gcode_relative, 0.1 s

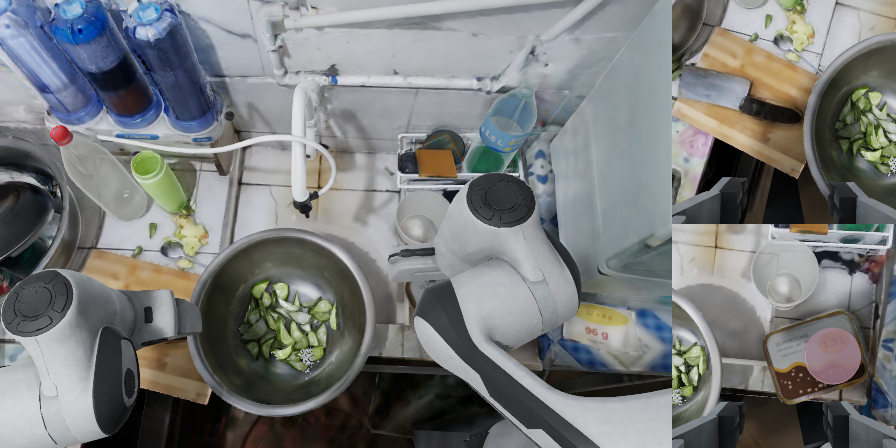R 311 -224 264, 0 -3 -100, -25 -97 3, 50. L 365 255 248, 4 -1 -100, -12 -99 1, 51. Camera 156 14 1009, 36 -12 -93, -31 -95 0

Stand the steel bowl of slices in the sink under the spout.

T1 G91 G1 X-6.6 Y21.0 Z-14.7 A-0.2 B0.3 C-3.7 S50.2
T2 G91 G1 X8.4 Y-9.3 Z-17.2 A0.0 B-0.8 C-2.0 S50.1
